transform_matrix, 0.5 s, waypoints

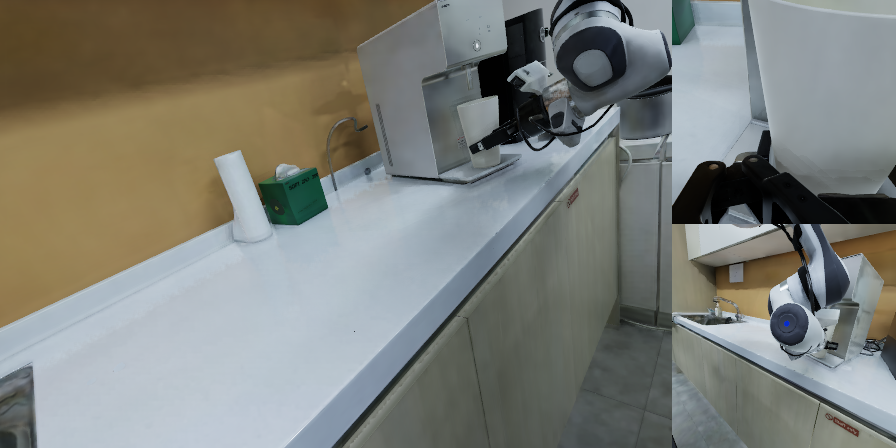R 615 -337 70, 94 5 -34, 5 -100 0, 72. Camera 205 457 254, 75 -58 -32, -66 -70 -27
matrix: 0.343 0.051 0.938 0.615 0.018 -0.999 0.047 -0.337 0.939 0.001 -0.344 0.070; gripper: 0.072

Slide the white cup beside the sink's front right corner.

matrix: 0.323 0.294 0.899 0.595 0.098 -0.956 0.277 -0.141 0.941 -0.001 -0.338 0.087; gripper: 0.031
